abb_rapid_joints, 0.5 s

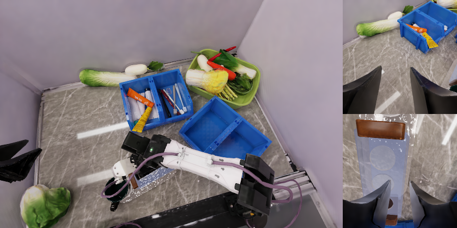R joints 53 118 96 -52 -20 -51, 235 71 86, -12 43 -90, 95 31 2, 36. L joints 36 76 71 -32 73 35, 334 366 308, 76 -63 -17, -64 -77 0, 50. Camera 140 -4 758, 39 -10 -91, -25 -97 0
T_ROB_R: MoveAbsJ [53.5,117.7,96.0,-52.0,-20.0,-51.1], vmax, fine, tool0;
T_ROB_R: g_MoveTo 35.9;
T_ROB_L: MoveAbsJ [36.0,76.0,70.6,-31.5,72.7,34.9], vmax, fine, tool0;
T_ROB_L: g_MoveTo 49.8;

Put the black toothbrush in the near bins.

T_ROB_R: MoveAbsJ [45.3,111.2,97.0,-50.2,-20.5,-44.8], vmax, fine, tool0;
T_ROB_R: g_MoveTo 36.5;
T_ROB_L: g_MoveTo 49.9;
